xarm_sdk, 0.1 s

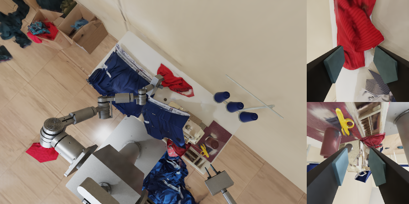R 357 -476 149, 31 70 -65, -92 40 -1, 34. L 639 167 42, 61 -11 -78, -79 -10 -60, 50. Camera 369 26 1308, 9 7 -99, 63 -78 0
right.set_servo_cartesian([357.5, -475.6, 149.0, -179.3, 49.7, -113.2])
right.set_gripper_position(352)
left.set_servo_cartesian([639.4, 166.9, 42.4, -142.3, -8.5, -89.2])
left.set_gripper_position(520)

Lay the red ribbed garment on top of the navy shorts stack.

right.set_gripper_position(344)
left.set_servo_cartesian([639.2, 166.9, 40.3, -142.4, -8.5, -89.2])
